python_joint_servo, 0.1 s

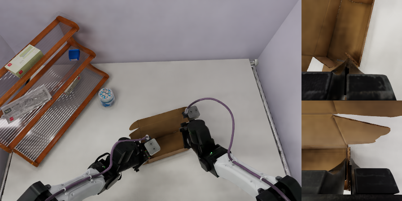R joints 27 92 40 10 8 7, 354 -150 44, 73 20 -65, 26 -96 -1, 8. L joints -42 97 39 21 15 13, 275 6 39, 40 -72 -57, -88 -48 -1, 0. Camera 58 13 918, 46 -3 -89, -4 -100 1
right.servo_j([0.465, 1.610, 0.704, 0.179, 0.146, 0.130])
right.gripper.move(0.008)
left.servo_j([-0.724, 1.687, 0.680, 0.367, 0.264, 0.222])
left.gripper.move(0.000)

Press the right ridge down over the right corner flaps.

right.gripper.move(0.000)
left.servo_j([-0.732, 1.653, 0.648, 0.377, 0.196, 0.170])
